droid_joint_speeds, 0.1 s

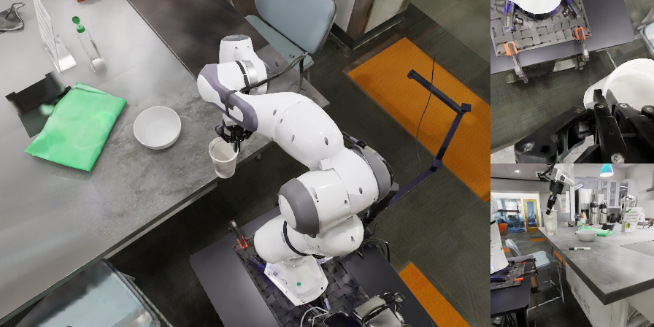R joints -2 -22 -5 -137 9 93 4, 321 4 224, -37 23 -90, 26 96 14, 6. Camera -211 289 1305, 39 -23 -89, -52 -85 -1

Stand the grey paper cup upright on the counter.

[0.19, 0.25, 0.16, 0.15, 0.08, 0.08, -0.02, 1.00]
